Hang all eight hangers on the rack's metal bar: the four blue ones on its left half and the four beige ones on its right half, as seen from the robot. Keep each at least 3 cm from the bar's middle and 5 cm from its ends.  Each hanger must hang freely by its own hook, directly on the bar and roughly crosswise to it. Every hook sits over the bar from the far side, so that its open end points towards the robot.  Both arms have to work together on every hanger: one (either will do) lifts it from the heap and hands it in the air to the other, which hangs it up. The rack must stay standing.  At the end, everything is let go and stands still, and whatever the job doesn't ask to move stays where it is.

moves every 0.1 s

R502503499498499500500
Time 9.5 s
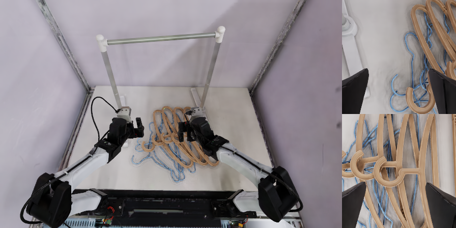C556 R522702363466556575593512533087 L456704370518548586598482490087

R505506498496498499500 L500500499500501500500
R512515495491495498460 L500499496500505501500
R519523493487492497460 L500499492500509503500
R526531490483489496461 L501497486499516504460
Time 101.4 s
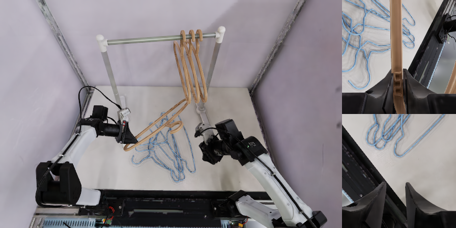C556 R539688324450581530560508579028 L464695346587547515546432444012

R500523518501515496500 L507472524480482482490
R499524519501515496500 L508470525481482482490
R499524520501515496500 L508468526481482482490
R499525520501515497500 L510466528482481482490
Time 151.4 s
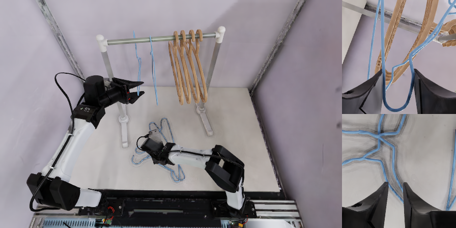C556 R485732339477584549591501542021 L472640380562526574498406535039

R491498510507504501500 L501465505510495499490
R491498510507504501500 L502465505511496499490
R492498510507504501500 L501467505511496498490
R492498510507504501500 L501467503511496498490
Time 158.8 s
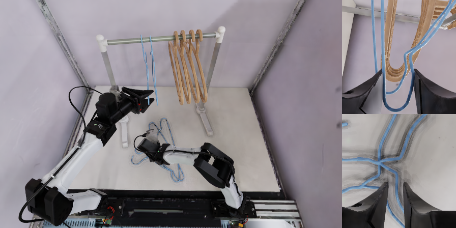C556 R480739346478580555592500538021 L483644373561512579498401516039

R500501502
R500501501
hold
hold
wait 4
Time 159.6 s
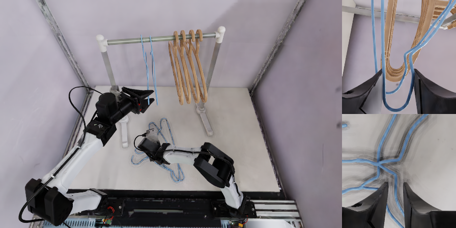C556 R480739346477580555592500539021 L483644373561512579498401516039

hold
hold
hold
hold
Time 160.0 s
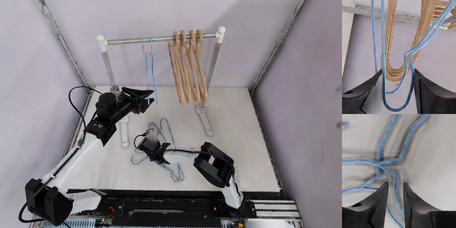C556 R480739346477581555592500539021 L483644373561512579498401516039

R500501499499500500479 L501501500499500500536
R500501499499500500479 L501501500499500500536
R501501499499500500487 L500501500499500500534
R501502499 L499502500
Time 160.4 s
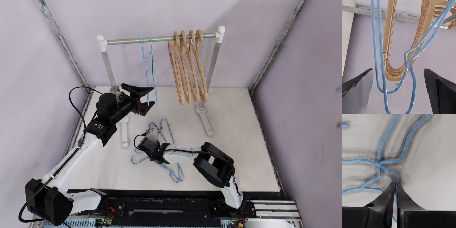C556 R480739346477581554592500539003 L483644373561512578498401516074

R501499499 L494502493
R501498499 L489502486
R502490499 L480502475501501503500
R502482499 L473501468502503504500
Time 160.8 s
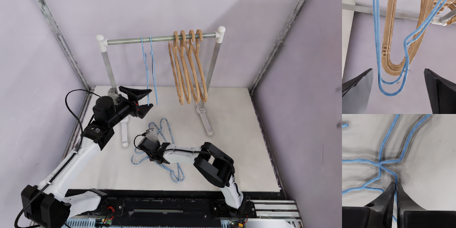C556 R480739346476581554592500540003 L480643368561510579498401514074

R502481499 L477504474501503505500
R504471498501500499498 L479512474502507509500
R505462497501498499498 L482522474503512513500
R508458493501493500498 L482532473505515518500
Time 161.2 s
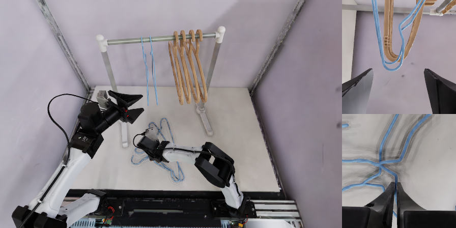C556 R480736346478582552591499541003 L472643361563508578505400507074

R509454490502488501498 L482533472507517520500
R513460484502481501498 L490532470509521521500
R519472479501477499498 L493533471510522521500
R522484473500473496498 L495535472510522521500
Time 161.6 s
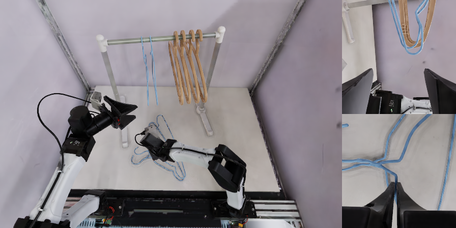C556 R483726342469582548584499555003 L466650355570512570524403493074

R518487472501471496498 L495536472510522521500
R514485470502470498498 L496535471511522521500
R513482469502469499498 L496535471511522521500
R511480467502469500498 L496536472510522521500
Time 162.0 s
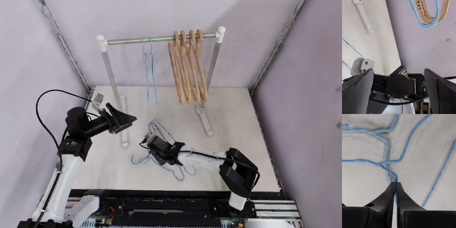C556 R489724334461584537566497575003 L464658349578519560541412475074

R510480466502468500498 L496537472510521520500
R512483463502468499498 L495536473510521520500
R515485461501467497498 L495533473510521520500
R517487459500467497498 L495532474510521519500
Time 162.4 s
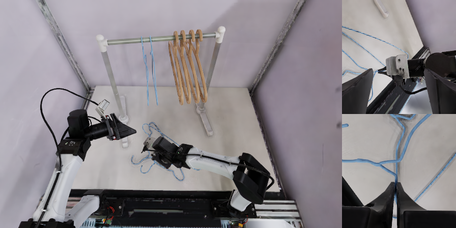C556 R491719327452584527543495590003 L462668343582529549552426457074

R518488459499467497498 L495529474510521519500
R521489460499467497498 L494525475511521518500
R523489461498467497498 L494524474511521518500
R524488463497467498498 L495523474511520517500
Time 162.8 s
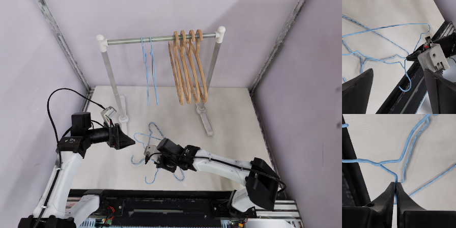C556 R495715319448585513516495599003 L460677337583540539556444439074

R526488465496467498498 L495523473511520517500
R529487469495467499498 L495523475511519518500
R532485474495467500498 L494524475510519519500
R532482479494469502498 L494525474510519519500
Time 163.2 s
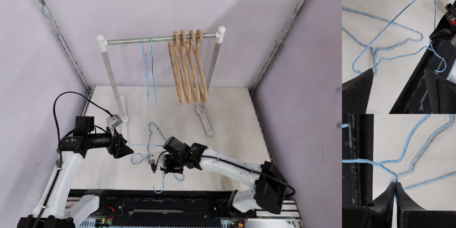C556 R502712314448585495488499599003 L458683332581550531552464423074

R529477481494470504498 L493525474510518520500
R522477483495475505498 L493525474509517519500
R515479484495480505498 L493527475507516518500
R511484483496485504498 L493525478503512514500
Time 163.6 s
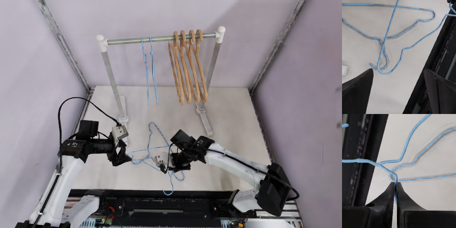C556 R508708313448584482468501595003 L457689328575560528543487411074

R508488484496490503498 L493523480501510512500
R506490487497493503498 L494519482500508510500
R504491489497496502498 L496517482499508509500
R503491490497497503498 L496516483498507508500
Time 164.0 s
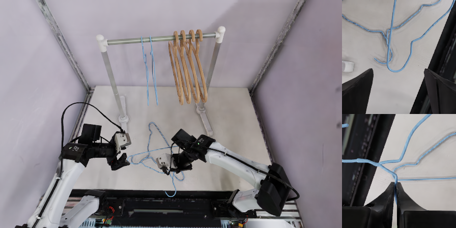C556 R509707312449583478463502593003 L456693325571565527536498407074

R502491490498498503498 L497514484496505507500
R502491490498498503498 L496514484496504506500
R502492491498498502498 L497514484496505506500
R502492491498498502498 L497514484496504506500
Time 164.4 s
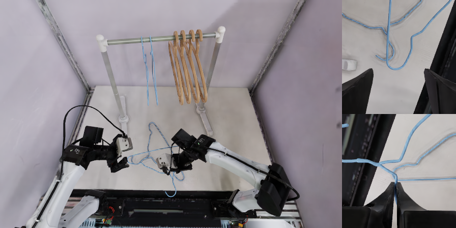C556 R509707312449583478463502593003 L455695324568568526532504405074

R502492491498499502498 L498511486494503504500
R502492491497499502498 L498509487493501502500
R502492491497499502498 L498507489492500501500
R502492491497499502498 L498507488492500501500
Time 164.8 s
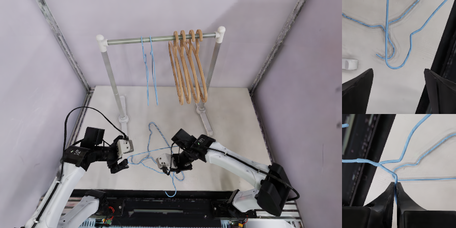C556 R509707312449583478463502593003 L455696324567569526530507405074

R502492491498499502498 L499507488492500501500
R502492491498499502498 L499507488492500500500
R502492492498499502498 L499507488492500500500
R502493492498499502498 L499507488492500500500
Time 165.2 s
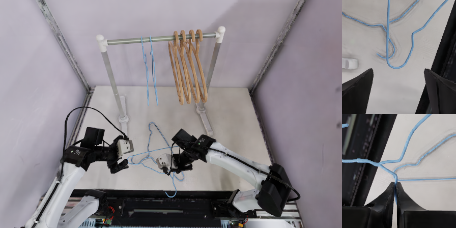C556 R509707312449583477462502593003 L455696324567570526530507405074

R501493492498499502498 L500506488492500500500
R501493493 L500506488492500500500
R501494493 L500506488492500500500
R501494493 L500506488492500500500
R501494493 L500506488492500500500
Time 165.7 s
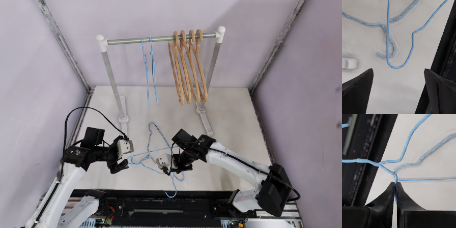C556 R509707311449583477462502593003 L454696323566570526530506405074

R501494493 L500506489492500500500
R501494493 L500505491493500499500
R501495494 L500503494495500499500
R501497495 L501502496497500499500
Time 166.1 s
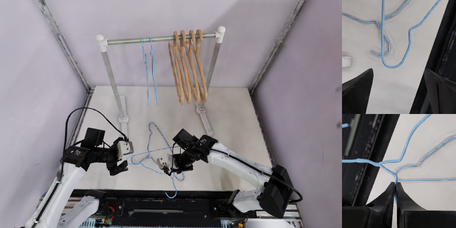C556 R509705310447582477462502592003 L454697321566572523530503405074

R501500497 L501501498
R501501498 L501501499
R501501498 L501501499
L501501499
L501500499
L501500499
L501501499
L501500499
L503505501
L504509504497499499500
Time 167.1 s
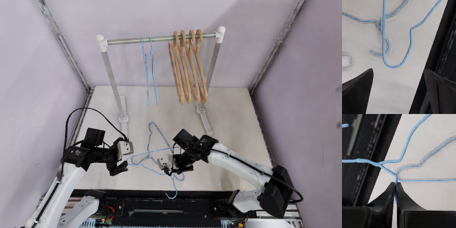C556 R509705310447582476462503592003 L454698321566572522530502405074

L510515507497499499500
L516516511
L522519514500499498500
L524520516501498498500
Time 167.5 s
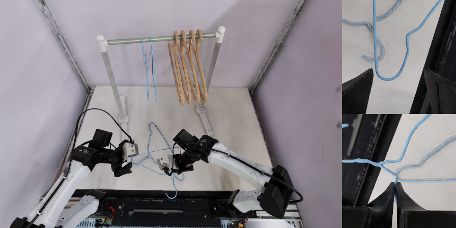C556 R509705310448582476462503592003 L459704320566573516526498404074

L521517518502497498500
L519512518503496497500
L513505517504495497500
L510502514503495497500
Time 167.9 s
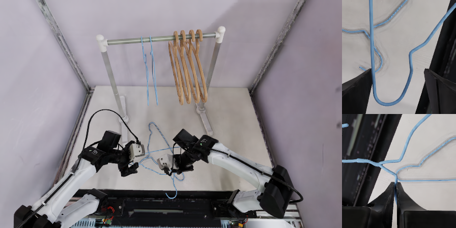C556 R509705310448582476462503592003 L463709323566573517526498404074

L506499511503496498460
L504498509502497498460
L503498507501497499460
L503498505500498498460
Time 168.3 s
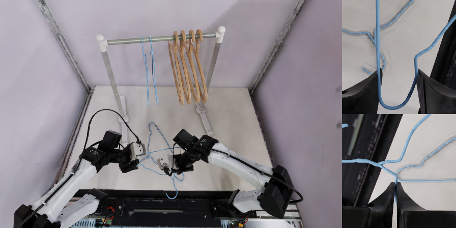C556 R510705310448582475461503592003 L464710324566573519528499404048

R499501501500500500526 L503498505500498498460
R499501501500500500526 L503498505500498498460
R500500501500500500522 L503498505
L503497505
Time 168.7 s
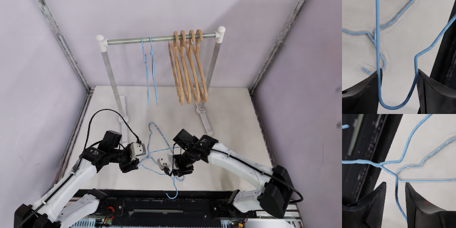C556 R510705310448582475461503592027 L464710324566573519528499404048

R503495503 L503497505
R507489504 L502497504
R516478505500502500500 L502497503
R524468506501503500500 L501497503
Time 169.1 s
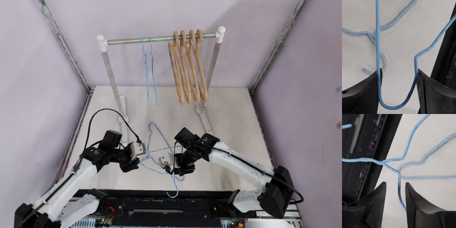C556 R512702311448582476463504593027 L464710324566572519529499404048

R531466502502506500500 L498496503500497497490
R536470497501509499500 L494496503498496495490
R533483493500511498500 L487494504495492490490
R529493494499513496500 L482493502492489486490
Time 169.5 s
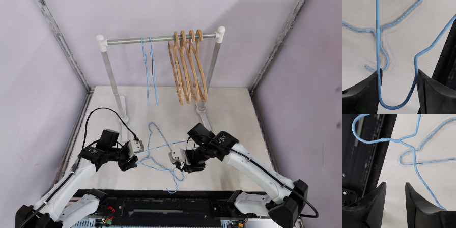C556 R520692310443580483471499596027 L461709327567571523536496407048

R520505497498514495500 L479492498489488482490
R516515501497514493500 L479492493488489479490
R511520505497514493500 L481491491488490477490
R506519510499513494500 L483491489488491476490
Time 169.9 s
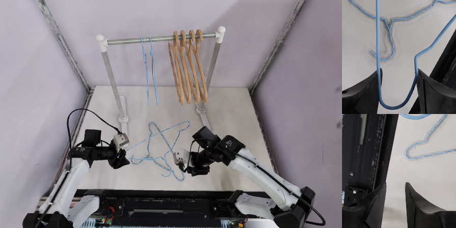C556 R524694308444582486480504598027 L451708329572563530553480417048

R501518513501513496500 L486491488488491475490
R498516515502512497500 L488490488489491475490
R495516515503511497500 L491486490489490475490
R494515515503510498500 L493484491490490474490
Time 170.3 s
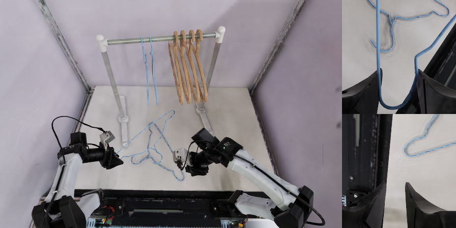C556 R524698309445583490490505599027 L443709328577553535560459431048

R493516515503510497500 L495480494491489474490
R492517514503509497500 L496477498491487475490
R490517514502509497500 L499472502492486476490
R489519515502509497500 L500469506492485476490
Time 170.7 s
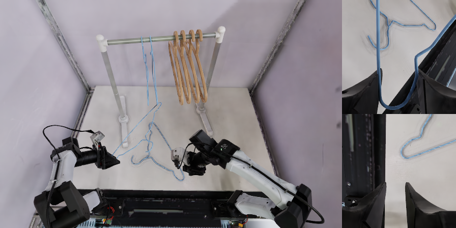C556 R522701311445584494496505600027 L440707327580544541560442445048

R489520516502509496500 L502466510491483475490
R489519516502509496500 L503465513489482475490
R488519516502509496500 L506462518488481475490
R488519515502510496500 L507461521489481476490
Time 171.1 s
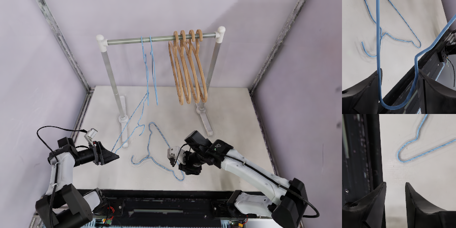C556 R519705313447585497502505600027 L440701331578536551557427464048

R487520515502510496500 L511460525488480475490
R487520515503510496500 L514459528487481475490
R487519516503510496500 L516457533486482475490
R487519516503510496500 L515455538486481476490
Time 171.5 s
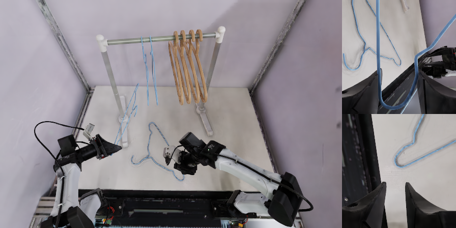C556 R516709315449586500509506599027 L445692337575528560547413482048

R490516515503509497500 L509464534489483482490
R490515515503508497500 L507465536490483484490
R489515514503508497500 L506466538490482486490
R489516513503508497500 L508467537491484487490
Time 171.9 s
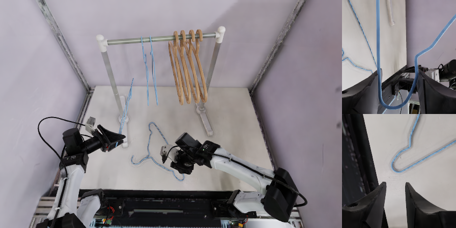C556 R513712317451587502514506599027 L450685345572526565534406500048

R488516514503508497500 L509463541493484488490
R487515515503509497500 L507457545495484489490
R487516515503509497500 L508452547497484490490
R489512514503507497500 L503460537499487492490
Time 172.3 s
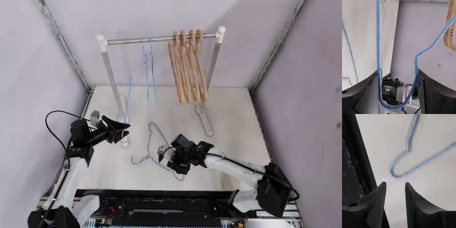C556 R511716318454589504520506598027 L455679355568527569523404515048

R487510515504508498500 L503461536499487492490
R485509516504508498500 L504461537499488492490
R481511518505509498500 L509456543498489491490
R483508517505508499500 L506460536500491492490
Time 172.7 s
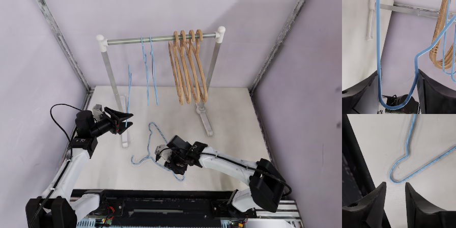C556 R508720319457590505525506597027 L459672364564528571514404525048

R481509519505510499500 L505459536500491492490
R478510520505511498500 L505458535499492491490
R474514522505512497500 L509453540498492490490
R479511519505510498500 L506461530499494492490
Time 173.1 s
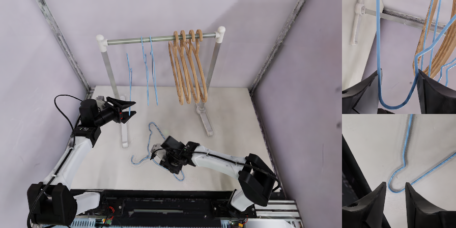C556 R504724321461592507531506595027 L462664374563526573504405530048

R478515520505512498500 L504461525497494493490
R474517522505514497500 L504459522495495493490
R476514521505512498500 L503462518497496495490
R479514519505511498500 L502460511498497497490
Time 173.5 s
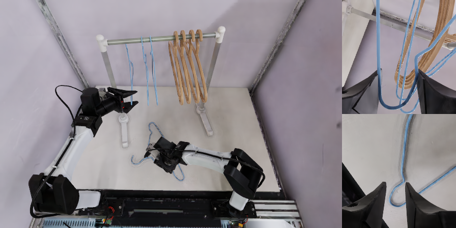C556 R498729323465593510539505592027 L464655380562526574497407535048

R485510517505510499500 L499463503498497498490
R486505516506508499500 L498458502
R488503514506506500500 L498454501
R493502512505504500500 L498455502504497501490
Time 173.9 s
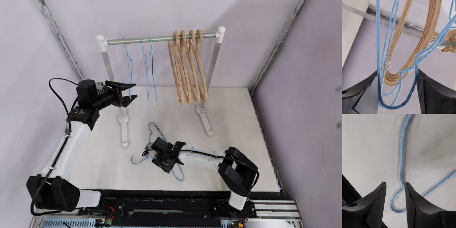C556 R496731324467593512544504590027 L464644381562526574495407537048

R494500511505503500500 L498459502506497501490
R494500511505503500500 L498465503507497501490
R494501511505503500500 L501470501508497501490
R494500511505503500500 L503473500509498502490
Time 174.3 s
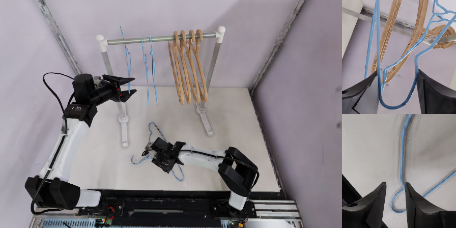C556 R496731324467593512544504590027 L464637381561524576495406534048

R494501511505503500500 L505474499509498502490
R494501511505503500500 L503474499509498501490
R494501511505502500500 L502476499509498501490
R494501511505502500500 L503480497509498501490
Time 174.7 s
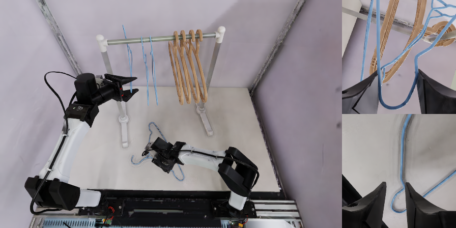C556 R496731324467593512545504589027 L467636381561523576496406533048

R494500511505502500500 L504481496509499501490
R494500511505502500500 L504481495509499501490
R494501511505502500500 L502481495509499501490
R494500511505502500500 L501482495509499501490
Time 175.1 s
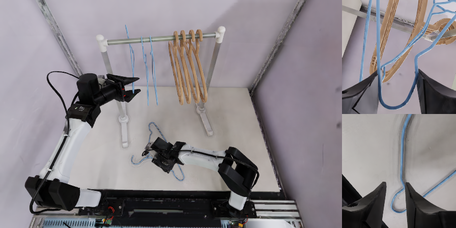C556 R496731324467593512545504589027 L469636380562523575497405532048

R494500511505502500500 L499482495509499501490
R494501511505502500500 L498482496509498501490
R494500511505502500500 L497482496509498501490
R494501511505502500500 L497483496508498501490
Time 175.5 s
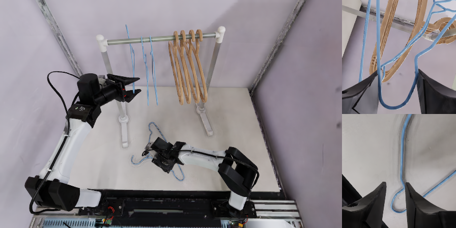C556 R496731324467593512545504589027 L469636380562523575497405532048

R494501511505502500500 L497483496508499500490
R494500511505502500500 L497483496508499500490
R494500511505502500500 L497483496508499500490
R494500511505502500500 L497482496508499500490
R494501511505502500500 L497482496508499500490
R494501511505502500500 L498484496508499501490
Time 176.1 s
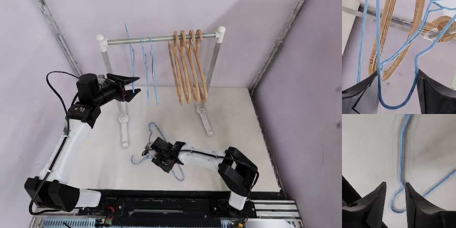C556 R496731325467593513545504589027 L469634379562521576496405530048

R495501510505502500500 L498487497506499501490
R496501508504502500500 L498489498506499501490
R496501508504502500500 L498489498505499501490
R496501507503502500500 L498489498505499501490
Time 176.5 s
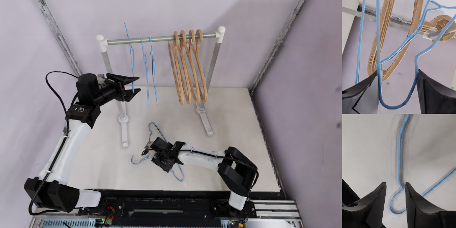C556 R496731325467593514545503589027 L469634379562521576496404529048

R496501507503501500500 L498489498505499501490
R496501506503501500500 L498489498505499501490
R496501506503501500500 L498489498505499501490
R496501507503501500500 L498490498505499501490
R496501507503501500500 L498490499505499501490
R497501506503501500500 L499492499504499501490
R496501506503501500500 L499495500503499501490
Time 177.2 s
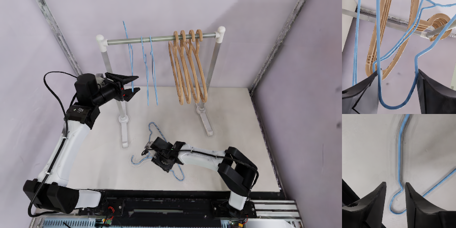C556 R496731325467593514545503589027 L469632379561519577496404527048

R496501506503501500500 L500496500
R496501506503501500500 L500496500
R496501507503501500500 L500496500
R496501507503501500500 L500497500
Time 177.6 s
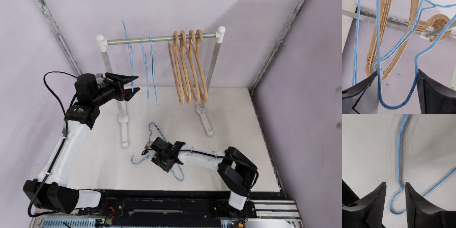C556 R496731326467593515546502589027 L469632379561519577496404527048

R497501506503501500500 L500497500
R497501505 L500496500
R498501505 L500497500
R498501504 L500497500
R498501504 L500497500
R498503504 L501495500504500501490
R497505504 L501492500506500501490
R495510505 L504493497508500501490
